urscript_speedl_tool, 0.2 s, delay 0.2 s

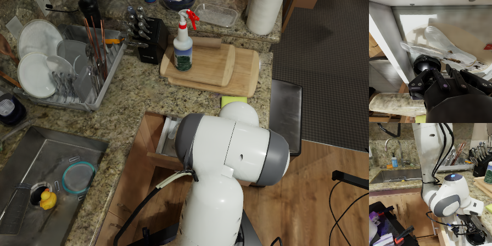R 169 1011 486, 9 93 37, -97 0 24, 36. Camera 1073, -1 87 50, 100 1 0

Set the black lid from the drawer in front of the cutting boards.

speedl(in_tool([0.000, 0.000, -0.004, 0.00, 0.00, 0.00]), a=5)
rq_move(160)
